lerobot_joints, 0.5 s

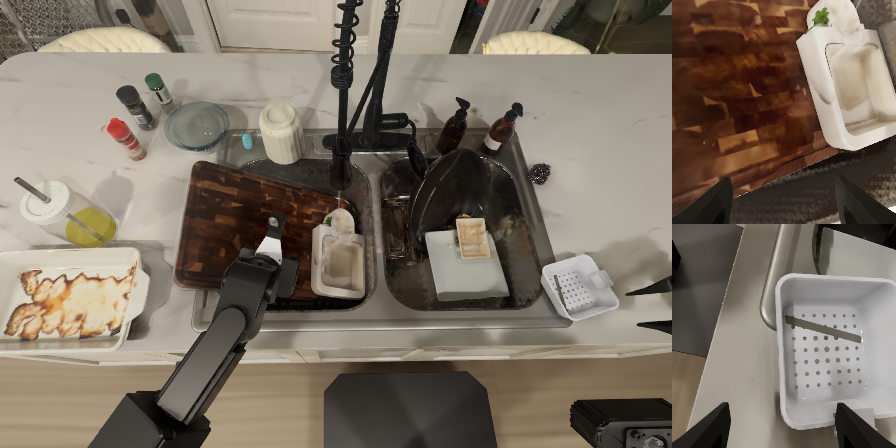R joints -5 69 -3 -106 -55 88 42, 265 -324 277, 9 57 -82, 95 21 25, 55. L joints 4 -73 -5 123 69 18 -70, 359 378 300, 49 -8 -87, -26 -96 -6, 56. Camera 132 270 950, 43 -1 -90, -1 -100 1
{"right_j1.pos": -5.0, "right_j2.pos": 68.5, "right_j3.pos": -3.3, "right_j4.pos": -106.0, "right_j5.pos": -55.2, "right_j6.pos": 88.0, "right_j7.pos": 42.0, "right_grip.pos": 55, "left_j1.pos": 3.9, "left_j2.pos": -73.2, "left_j3.pos": -5.1, "left_j4.pos": 123.2, "left_j5.pos": 69.4, "left_j6.pos": 17.6, "left_j7.pos": -69.7, "left_grip.pos": 56}

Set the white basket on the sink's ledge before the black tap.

{"right_j1.pos": -6.8, "right_j2.pos": 63.6, "right_j3.pos": 0.0, "right_j4.pos": -106.5, "right_j5.pos": -51.1, "right_j6.pos": 88.2, "right_j7.pos": 43.2, "right_grip.pos": 56, "left_j1.pos": 3.9, "left_j2.pos": -73.3, "left_j3.pos": -5.1, "left_j4.pos": 123.2, "left_j5.pos": 69.4, "left_j6.pos": 17.6, "left_j7.pos": -69.7, "left_grip.pos": 56}
